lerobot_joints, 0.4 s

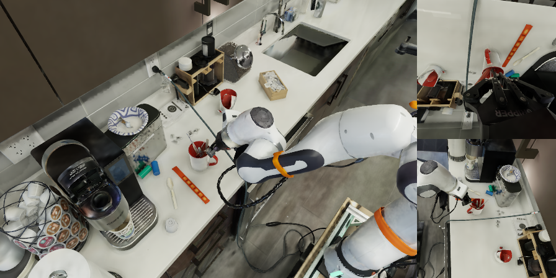R joints -14 -3 22 -139 1 168 1, 601 88 168, 50 7 -86, -11 99 1, 13. Camera 187 525 999, 43 -44 -79, -72 -69 -1
{"j1.pos": -13.8, "j2.pos": -3.2, "j3.pos": 22.4, "j4.pos": -138.9, "j5.pos": 0.8, "j6.pos": 167.8, "j7.pos": 0.6, "grip.pos": 15}

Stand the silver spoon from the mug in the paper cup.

{"j1.pos": -12.9, "j2.pos": -14.5, "j3.pos": 21.1, "j4.pos": -130.0, "j5.pos": 6.8, "j6.pos": 140.9, "j7.pos": -4.1, "grip.pos": 0}
